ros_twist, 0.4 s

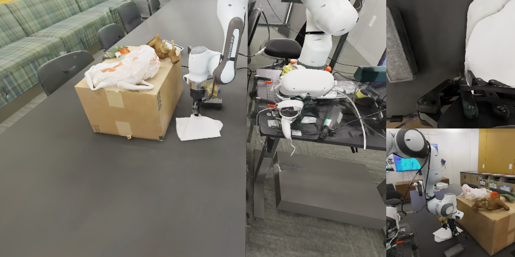R 498 149 31, 2 -1 -100, 2 100 -1, 9. Camera 317 1009 718, 17 -72 -67, -97 -22 -1

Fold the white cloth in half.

twist: {linear: {x: 0.000, y: 0.000, z: 0.001}, angular: {x: 0.00, y: 0.00, z: 0.00}}
gripper: {position: 0.000}
